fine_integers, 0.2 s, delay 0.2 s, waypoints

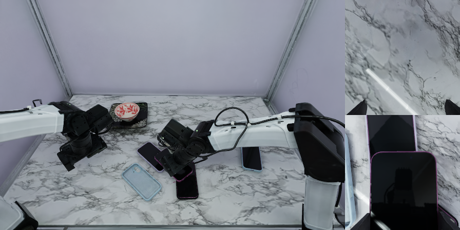R 242 -14 57, 35 28 -89, 65 -76 2, 71. L 238 298 90, 24 25 -94, 72 -69 0, 89. Camera -180 -1 645, 76 -1 -65, 0 -100 1
24209,-1420,5717,-27426,-10154,-6628,7143,23812,29816,8966,-27276,-11564,-4805,8906

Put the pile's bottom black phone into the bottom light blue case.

22581,2740,6127,-27561,-10658,-6111,6056,23720,29806,8952,-27246,-11549,-4826,8954
